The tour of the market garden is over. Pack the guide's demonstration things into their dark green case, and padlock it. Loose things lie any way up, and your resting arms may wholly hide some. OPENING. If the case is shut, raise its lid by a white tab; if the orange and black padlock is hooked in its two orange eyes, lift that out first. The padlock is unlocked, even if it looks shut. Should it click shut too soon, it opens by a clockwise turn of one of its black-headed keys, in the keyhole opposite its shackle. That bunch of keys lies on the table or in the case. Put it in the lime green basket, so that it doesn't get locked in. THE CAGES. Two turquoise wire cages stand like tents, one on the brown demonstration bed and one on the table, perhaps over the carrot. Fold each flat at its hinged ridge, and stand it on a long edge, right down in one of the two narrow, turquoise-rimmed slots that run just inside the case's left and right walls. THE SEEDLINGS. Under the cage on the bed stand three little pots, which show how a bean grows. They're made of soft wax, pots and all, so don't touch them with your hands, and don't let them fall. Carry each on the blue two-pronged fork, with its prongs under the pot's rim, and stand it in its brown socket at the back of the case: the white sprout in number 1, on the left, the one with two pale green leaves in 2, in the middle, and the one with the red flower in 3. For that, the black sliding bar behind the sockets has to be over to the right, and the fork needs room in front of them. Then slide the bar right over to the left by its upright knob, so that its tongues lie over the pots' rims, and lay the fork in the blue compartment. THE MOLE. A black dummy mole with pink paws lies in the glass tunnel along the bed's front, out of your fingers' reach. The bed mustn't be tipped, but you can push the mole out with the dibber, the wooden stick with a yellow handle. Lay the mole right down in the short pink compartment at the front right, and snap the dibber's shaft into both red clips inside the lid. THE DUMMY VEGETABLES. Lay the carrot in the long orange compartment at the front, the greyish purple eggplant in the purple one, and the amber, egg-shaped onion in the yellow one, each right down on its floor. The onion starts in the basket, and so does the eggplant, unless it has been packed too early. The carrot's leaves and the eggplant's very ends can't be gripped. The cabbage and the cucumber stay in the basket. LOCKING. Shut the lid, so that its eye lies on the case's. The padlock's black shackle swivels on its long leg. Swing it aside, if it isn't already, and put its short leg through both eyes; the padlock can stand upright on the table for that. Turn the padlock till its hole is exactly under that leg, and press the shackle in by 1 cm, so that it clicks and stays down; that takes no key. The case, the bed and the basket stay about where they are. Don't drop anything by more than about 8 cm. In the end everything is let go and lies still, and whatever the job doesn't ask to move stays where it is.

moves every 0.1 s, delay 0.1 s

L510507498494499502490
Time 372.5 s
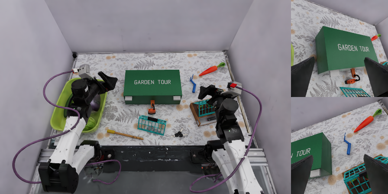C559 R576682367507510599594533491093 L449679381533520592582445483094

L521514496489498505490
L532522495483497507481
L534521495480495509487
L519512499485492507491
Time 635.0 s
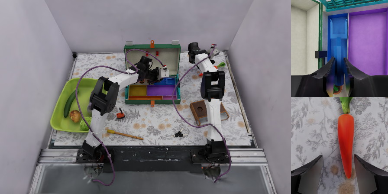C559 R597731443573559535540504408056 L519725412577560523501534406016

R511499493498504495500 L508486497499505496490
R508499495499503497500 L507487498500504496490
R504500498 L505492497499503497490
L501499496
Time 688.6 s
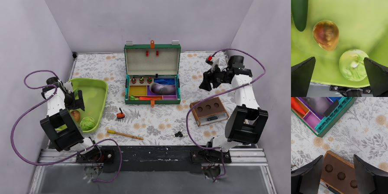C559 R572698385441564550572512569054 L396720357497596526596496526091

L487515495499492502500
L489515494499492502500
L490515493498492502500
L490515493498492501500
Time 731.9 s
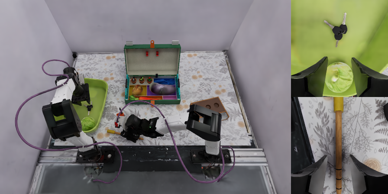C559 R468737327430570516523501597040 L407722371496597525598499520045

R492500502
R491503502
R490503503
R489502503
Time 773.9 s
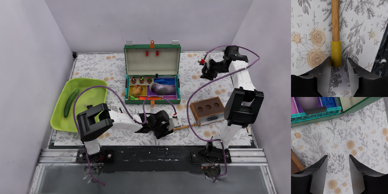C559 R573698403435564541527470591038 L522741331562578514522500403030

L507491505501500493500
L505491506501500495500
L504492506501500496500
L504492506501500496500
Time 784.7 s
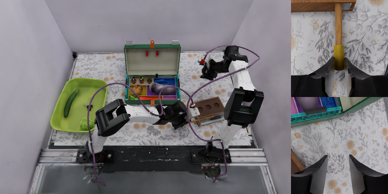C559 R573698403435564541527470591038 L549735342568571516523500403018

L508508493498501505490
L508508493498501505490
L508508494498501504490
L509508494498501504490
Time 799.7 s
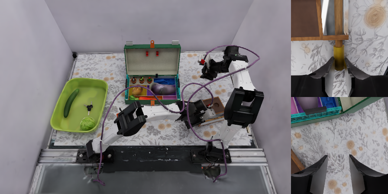C559 R573698403435564541527470591038 L562738342552585511523498403018

L508496506
L506494506
L507493506
L509493507
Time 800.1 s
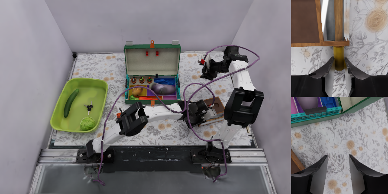C559 R573698403435564541527470591038 L564740342551586510523498403018

L512493507
L511494507
L508494506
L506493505
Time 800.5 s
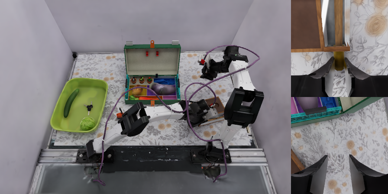C559 R573698403435564541527470591038 L566740343551585510523498403018

L504493505
L504493505
L504493505
L504493505
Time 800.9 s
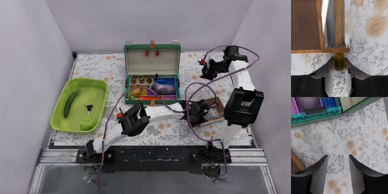C559 R573698403435564541527470591038 L566740343551585510523498403018

L504494504
L503496504
L501498503
L500499503
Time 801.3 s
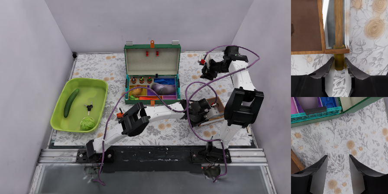C559 R573698403435564541527470591038 L567738343552585511523498403018

L500499503
L500499502
hold
hold
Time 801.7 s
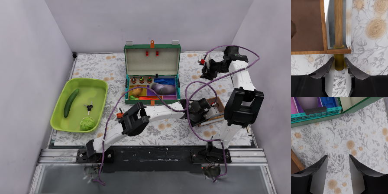C559 R573698403435564541527470591038 L567738344552585511523498403018

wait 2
R510507490497500496500 L499500499
R520514481494501493500 L497500499500500501490
R522515479494501492500 L496500498
R528519473492502490500 L495500498
R533520468491502488500 L494500498500500502490
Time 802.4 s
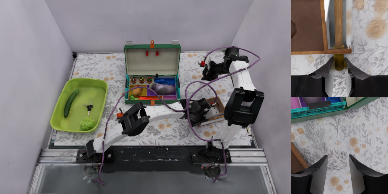C559 R575701400437567538525472593038 L567738344552585511523499403018

R536520465490502486500 L493501497
R537519462490502485505 L489501496
R537519460490502484505 L485501495
R537519460490502484500 L483499494
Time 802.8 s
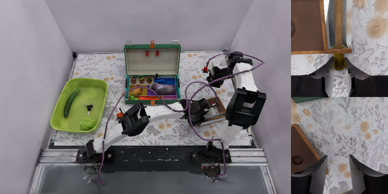C559 R584707392445577533525477594040 L566739344551585511523499403018

R538520460490502484500 L478495493
R539520460490501484500 L474495493499499502490
R538520461489501485500 L475491493
R538519460489501484500 L473491493
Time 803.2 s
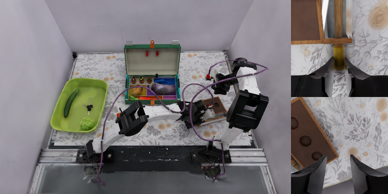C559 R594713383456586527524482596042 L561741342550586510523499403018

R538519460489501484500 L473490493
R536519459489501484500 L472489493
R537518459489501484500 L472489493
R538518460489501484500 L474489494
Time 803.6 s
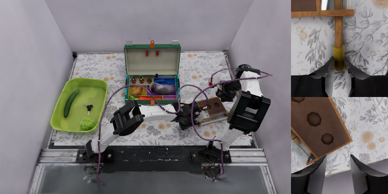C559 R603719373467593519523489597042 L553741340548587510523498403018

R538518462489501484500 L476488494
R540518462490501484500 L474488493
R540518463490501483500 L471488492
R533512470492500486500 L476488494501500497490
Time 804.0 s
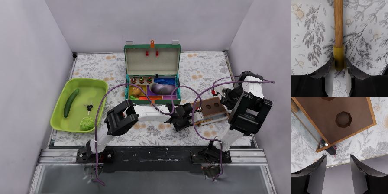C559 R612725363478597509524496597042 L545741338547588510524498403018

R523505480495499489500 L474488494501500497490
R515500489497499493500 L475487494502500496490
R509499492498499495500 L468488492501501496490
R507499491498500496500 L465487490501501496490
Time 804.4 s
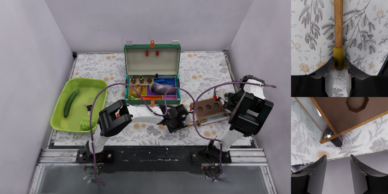C559 R618727359486599505523498597042 L536741336546588510524499403018

R506499491498500497500 L478487494501501496490
R505499491498500497500 L482488494501501495490
R504499492 L485489494501501495490
R503499494 L479493492500501496490
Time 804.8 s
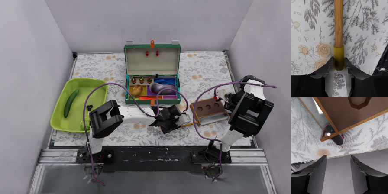C559 R619727358488599504523498597042 L528740335547588511524500403018

R501500497 L484492493500500497490
R500500498 L489490495500500496490
R499501498 L491491495500501496490
R498501499 L488493494500501497490
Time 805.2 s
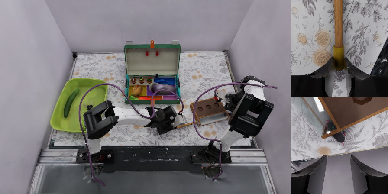C559 R620727357490599504523498597042 L523739334547588511524500403018

R498501499 L488494494500501497490
L489493494500501496490
L490493494500501496490
L490494494499501497490
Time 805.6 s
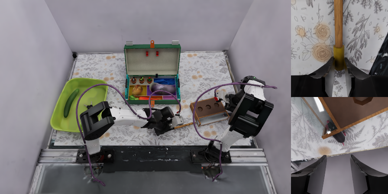C559 R620727357490599504523499597042 L520739333547588512524500403018

L493493495499501497490
L496494496499501497490
L496495496499501497490
L497495495499501497490
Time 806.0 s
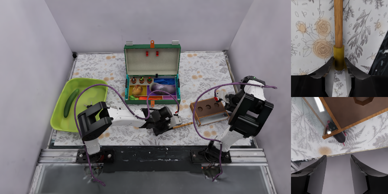C559 R619727357489599503523499597042 L518739333547587512524500403018

L497495495499501497490
L498495495499501497490
L499495496499501497490
L500496497
hold
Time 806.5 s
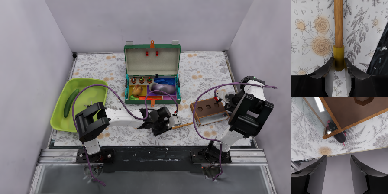C559 R619727357489599503523499597042 L518738332549586511523499403018

hold
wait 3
R501506501499499502500 L496494513505500501490
R503512501498497503500 L492487526509501502490
R503515502497497504500 L491484531511501502490
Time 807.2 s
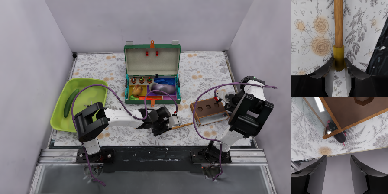C559 R619727357489599503523499597042 L517737332550586511523499403018

R504517502497496504500 L489479537514502503490
R505515503497496504500 L489475540516502503490
R506513505499496503500 L490471544517503503490
R506509506500497502500 L493475535514502503490
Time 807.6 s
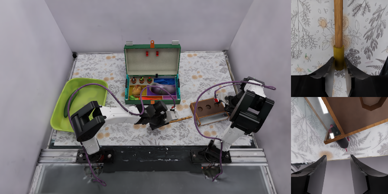C559 R619732356485599498520505598042 L514733342549585518521509403018

R506505507 L493474536515502503490
R506503508 L491475536515503504490
R506502508502499500500 L488472542517503504490
R506502508 L491475536514502503490
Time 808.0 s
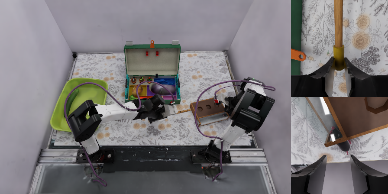C559 R619733355484599496518507598042 L511728352549583527519520404018

R506504508501499501500 L492473537515502503490
R506505508 L493472537516503503490
R506506508 L491469543517503504490
R505504507 L492472536515501503490
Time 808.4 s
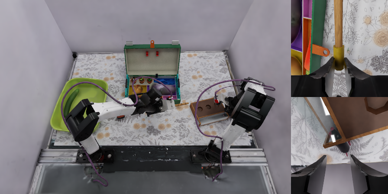C559 R620735356483598495517508598042 L508724361548580535516531406018

R505504507 L493470538516502502490
R504506506 L493470539516502502490
R503508505501499500500 L492467546518503502490
R503508503 L496469539516501501490
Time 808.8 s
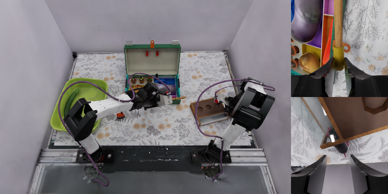C559 R620736357483598496517507598042 L505719371547578542513542410018

R501509502 L497470541517502501490
R501510501 L496472542518503501490
R500512500 L494470549520503501490
R499512499 L496474542517502501490
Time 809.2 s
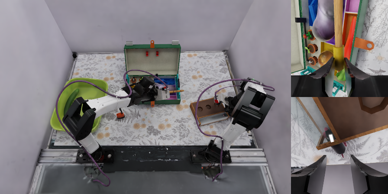C559 R621737358484599497517506598042 L502714381547572551510553416018

R498512499 L498475543518502501490
R498512500 L499477544518503501490
R498513500 L495478551520503502490
R498512499 L497483543516502502490
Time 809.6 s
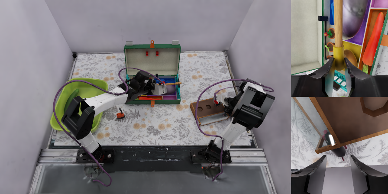C559 R621739357484599497517506598042 L498709392547565560508564424018

R498509499 L498484544516502502490
R499507500 L501482545517504501490
R499506500 L498479552519504501490
R498506500 L499482543516503501490
